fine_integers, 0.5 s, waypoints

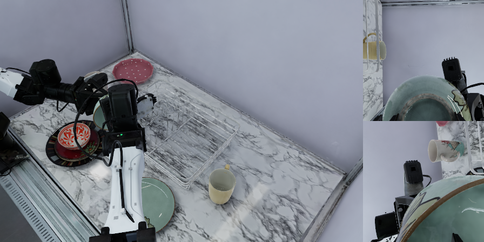R 254 0 319, 33 88 -35, -13 -32 -94, 42. L 272 63 281, 47 -88 0, 0 0 100, 50. Camera -30 -529 865, 50 46 -73, 68 -73 0
25438,-16,31888,-18976,3567,-2367,4199,27228,6306,28075,15347,3867,3829,4958

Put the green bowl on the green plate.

25680,242,33595,-18591,3432,-2508,4158,27318,6360,28365,15294,3774,3879,681
